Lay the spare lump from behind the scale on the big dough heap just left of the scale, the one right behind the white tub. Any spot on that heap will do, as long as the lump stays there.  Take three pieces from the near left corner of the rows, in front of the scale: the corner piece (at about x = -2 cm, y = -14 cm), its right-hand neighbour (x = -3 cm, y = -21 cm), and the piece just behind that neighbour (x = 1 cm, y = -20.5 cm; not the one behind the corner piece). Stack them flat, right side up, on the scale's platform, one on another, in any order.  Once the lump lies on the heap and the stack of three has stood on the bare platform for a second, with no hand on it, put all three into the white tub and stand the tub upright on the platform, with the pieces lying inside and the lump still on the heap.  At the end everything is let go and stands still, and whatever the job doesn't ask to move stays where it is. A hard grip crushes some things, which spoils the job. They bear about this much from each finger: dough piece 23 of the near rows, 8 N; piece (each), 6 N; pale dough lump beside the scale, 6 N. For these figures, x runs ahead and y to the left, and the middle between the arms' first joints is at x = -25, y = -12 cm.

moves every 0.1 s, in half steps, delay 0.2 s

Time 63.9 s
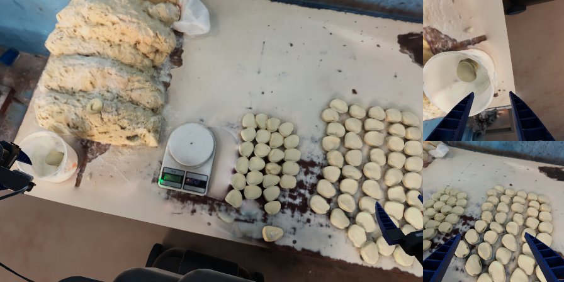C573 R612674263487557581599500516102e599652148 L372690282500600500461500408057e376610218

L496530501500500500491
L492558501500500500491
L494572497498500500474
L497568496498500500478
L501542496500502500462
L501516494500502500472
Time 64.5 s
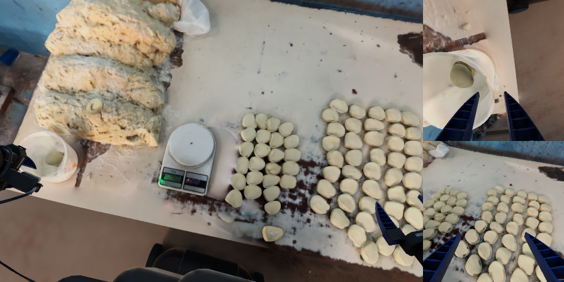C573 R612674263487557581599500516102e599652148 L370701282500600500461500408034e376611219

L500502498500500500486
L498502498498500500495
L498500498498500500495
L500500498498500500495
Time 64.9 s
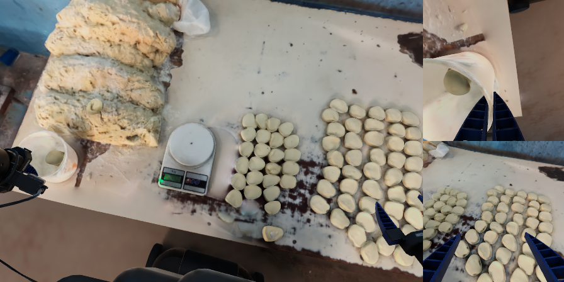C573 R612674263487557581599500516102e599652148 L371704282500600501460501408006e375611220

L500470498
L500438498
L499422504e508476485
L499422510e511474489
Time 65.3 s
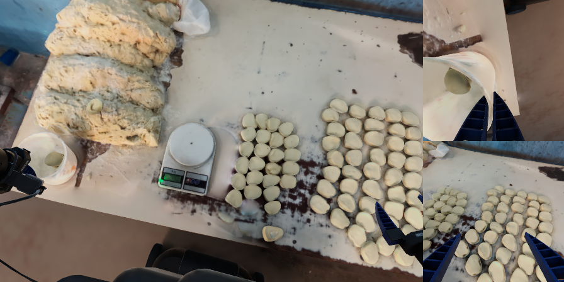C573 R612674263487557581599500516102e599652148 L371701280500600498460498408006e376611220

L497454504
L499484504
L500498502
L503496504
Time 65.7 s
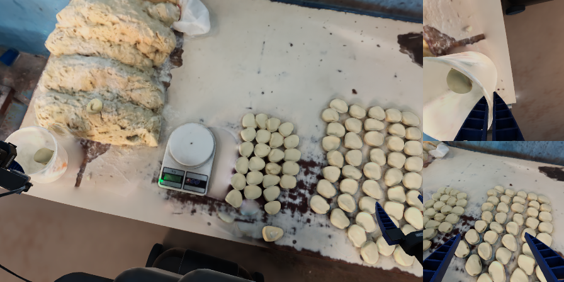C573 R612674263487557581599500516102e599652148 L370690281500600499460499408006e377608218

L503496504
L501498504
L500498502
hold
L522494499
L544488498
L574482496
L593478498
L613478501e511478511
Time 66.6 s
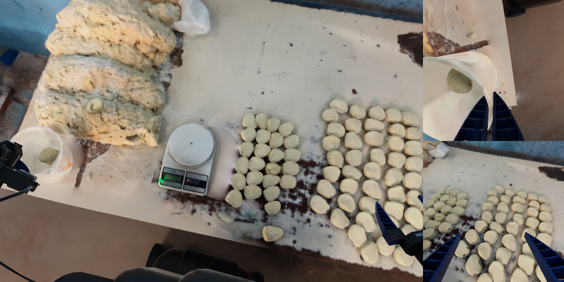C573 R612674263487557581599500516102e599652148 L377689281500600499461499408006e377607218

L622480506e513478524
L628488507
L628490509
L629492515
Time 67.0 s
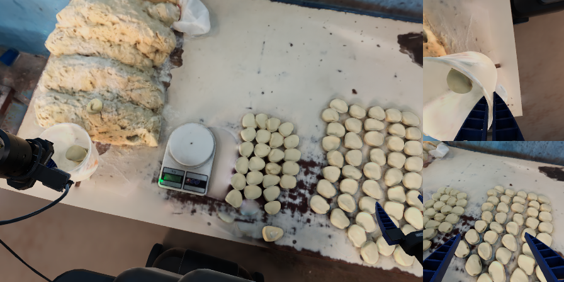C573 R612674263487557581599500516102e599652148 L400684282500600500462500407006e379605222

L630494521
L632498525
L632500525
L630498525
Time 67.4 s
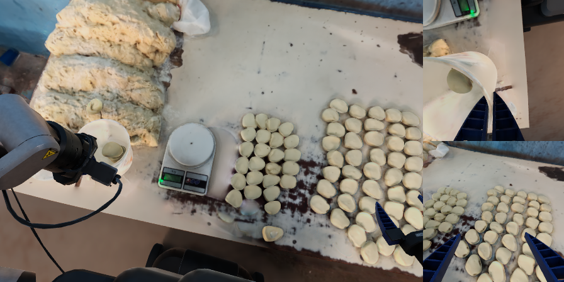C573 R612674263487557581599500516102e599652148 L425683285501600499462499407006e381611239

L635496531e591488611
L637498530
L627502528
L614512523
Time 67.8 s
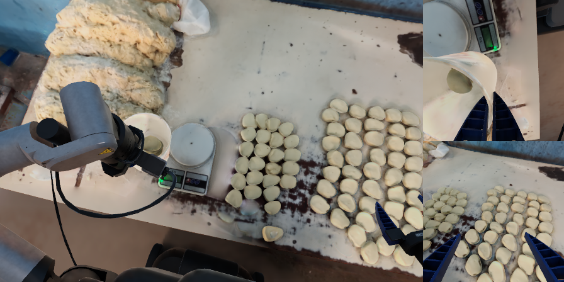C573 R612674263487557581599500516102e599652148 L452684290500600499461499408006e394614261

L598518521
L562532514e560494528
L538544509e538492513
L511542505
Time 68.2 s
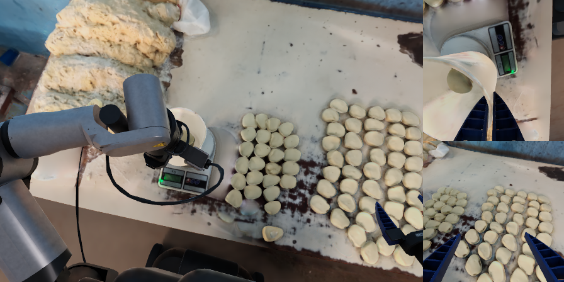C573 R612674263487557581599500516102e599652148 L473687294501600499460499408006e411614273

L502536502
L498522500502500502540
L498512498500500502540e507482495
L498506500500500500530e505480495
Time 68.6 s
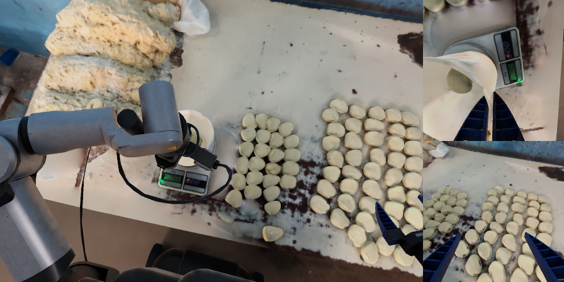C573 R612674263487557581599500516102e599652148 L477693295500600500460500408010e415614275

L496500503500500502510
hold
hold
hold
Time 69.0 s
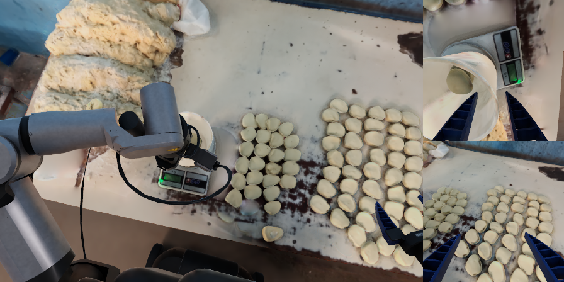C573 R612674263487557581599500516102e599652148 L476695295500600500460500408044e416612275

hold
L500474500
L502446500
L501410494502500498511
L498390488502500498511
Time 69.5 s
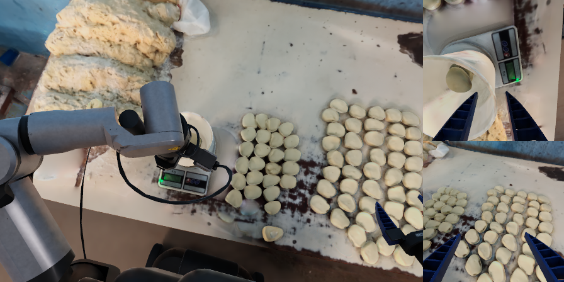C573 R612674263487557581599500516102e599652148 L476692294499600499460499408044e416610274

L498404484502500498514
L497430480502500500508
L496466486502500500505
L497488496
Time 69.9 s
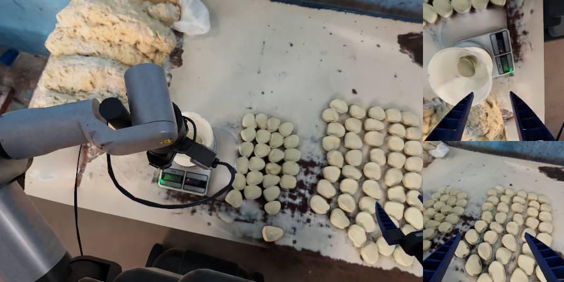C573 R612674263487557581599500516102e599652148 L476674291500600499460499408060e415604270

hold
hold
hold
hold
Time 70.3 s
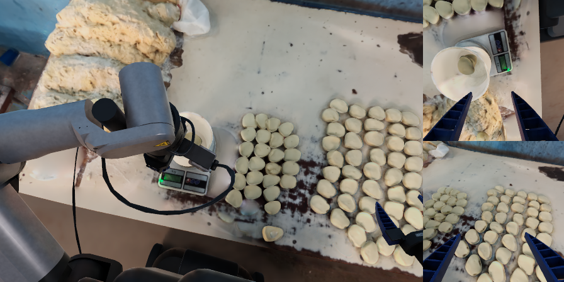C573 R612674263487557581599500516102e599652148 L475671290500600500460500408062e415601268

hold
hold
hold
hold
